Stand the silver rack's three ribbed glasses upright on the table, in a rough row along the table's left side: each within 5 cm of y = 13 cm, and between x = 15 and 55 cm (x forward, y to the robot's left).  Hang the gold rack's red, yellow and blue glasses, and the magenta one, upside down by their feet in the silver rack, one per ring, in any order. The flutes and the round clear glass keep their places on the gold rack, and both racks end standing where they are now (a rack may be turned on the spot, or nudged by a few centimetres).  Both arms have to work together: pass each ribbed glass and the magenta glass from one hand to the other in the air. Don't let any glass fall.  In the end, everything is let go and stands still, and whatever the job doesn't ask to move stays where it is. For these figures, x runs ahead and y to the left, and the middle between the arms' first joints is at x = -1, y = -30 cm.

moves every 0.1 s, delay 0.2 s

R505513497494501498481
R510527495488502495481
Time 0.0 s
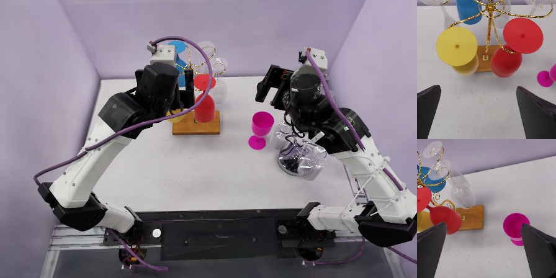C558 R545633380492526596595530500091 L472639382508543590600495494091

R517539493482504493486
R522545494479505492500
R518537495482505494500
R518536495482505494500
R519536495481506495500
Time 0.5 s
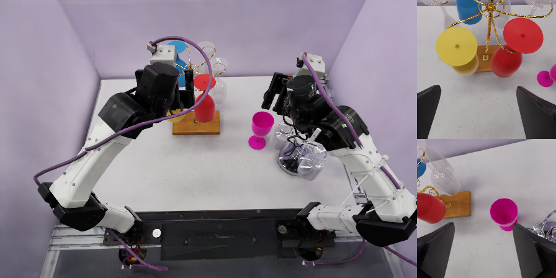C558 R550645379499543590597521491072 L472639382508543590600495494091

R522537495480507494500
R522535495481508494500
R516527494484506496500
R514521494487505497500
R512516495490504498500
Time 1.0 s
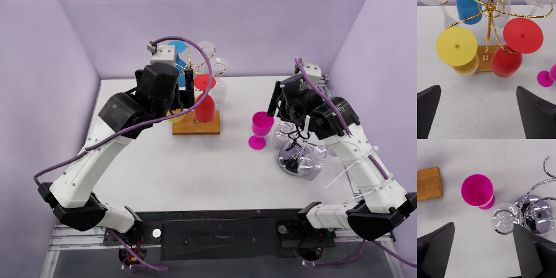C558 R557659378511562578597509479072 L472639382508543590600495494091

R511513496492504498500
R509510497493503498500
R508510498493503498500
R507510498493503498500
R506508498494503498500
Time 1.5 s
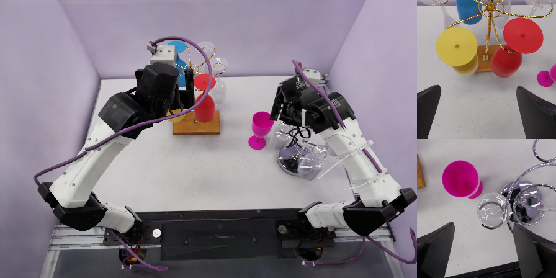C558 R561664377515569570597505475072 L472639382508543590600495494091

R506507497495503498500
R506505498496503499500
R506503498497502499500
R504501499
R503500499
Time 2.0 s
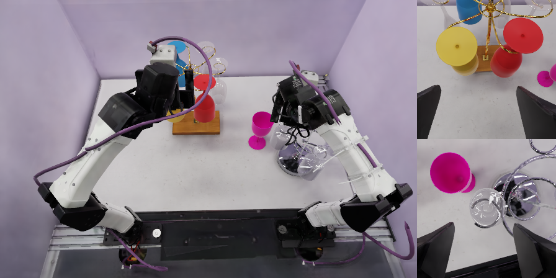C558 R563667376519574565596500472072 L472639382508543590600495494091

R502499500
R502499500
R502499500
R502498500
R502497501
R501496501
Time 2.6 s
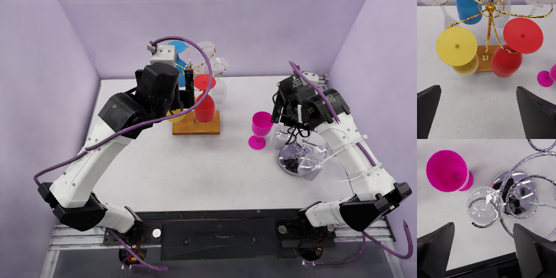C558 R563668376519575563596499472072 L472639382508543590600495494091

R500496501
R500497501
hold
hold
hold
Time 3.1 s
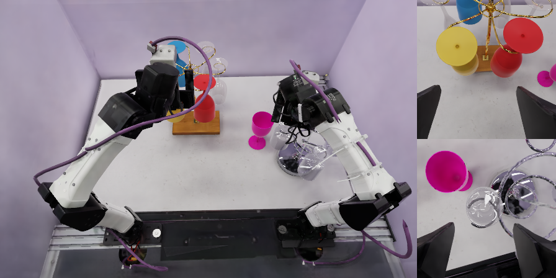C558 R563668376520575563596499471072 L472639382508543590600495494091

R501506506502500501500
R501513512504499502500
R501514512504499502500
R500517510502498501500
R498514508
R499515506501498500500
R500515504
R500510504
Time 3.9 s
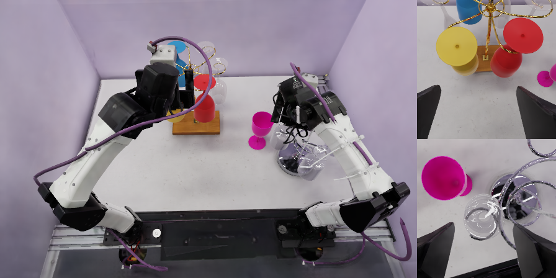C558 R565674379520574564595500470072 L472639382508543590600495494091

R500510504
R500510503
R499511502
R499511502
R499509502
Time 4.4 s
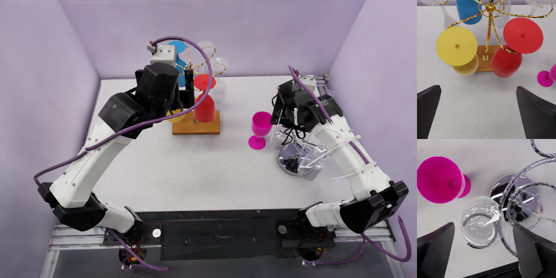C558 R565677380521575563595499469072 L472639382508543590600495494091

R499507502
R499504501
R499503501
R499504500
R499504499
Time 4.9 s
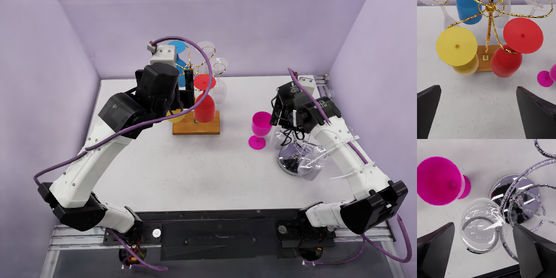C558 R565678381521574564595500470072 L472639382508543590600495494091

R499503499
hold
hold
hold
hold
